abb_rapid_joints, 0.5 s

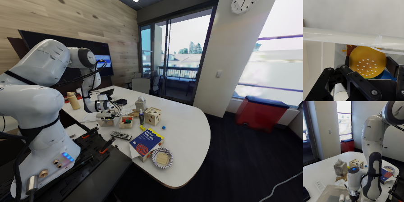R joints 28 50 0 -127 -17 177 9, 409 248 24, 0 -1 -100, -58 82 -1, 73. Camera -1 -538 660, 78 45 -44, 50 -87 -1
MoveAbsJ [27.8,50.3,0.3,-127.5,-17.4,177.5,9.2], vmax, fine, tool0;
g_MoveTo 72.7;

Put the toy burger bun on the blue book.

MoveAbsJ [22.6,36.3,5.9,-135.1,-16.7,169.9,8.5], vmax, fine, tool0;
g_MoveTo 32.8;
